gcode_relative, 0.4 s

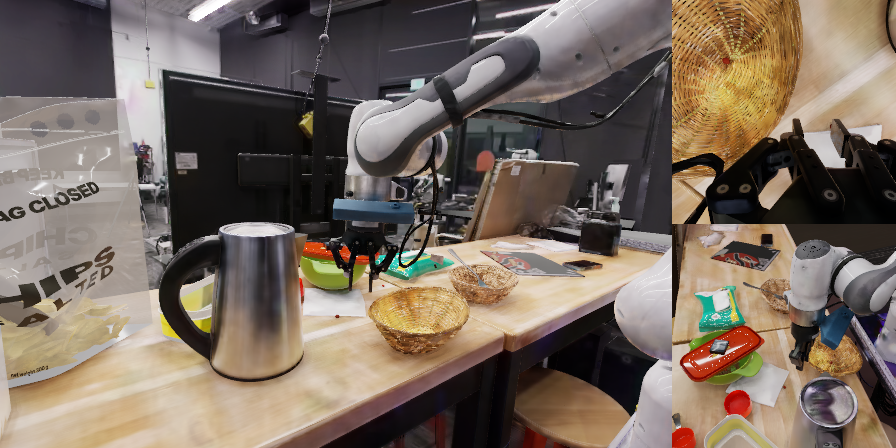R 457 181 90, 1 1 -100, 66 75 2, 34. Camera -21 618 323, 78 -60 -17, -61 -79 4

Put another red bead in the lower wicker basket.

G91 G1 X29.6 Y7.9 Z-28.7 A-0.4 B0.2 C0.7 S33.9
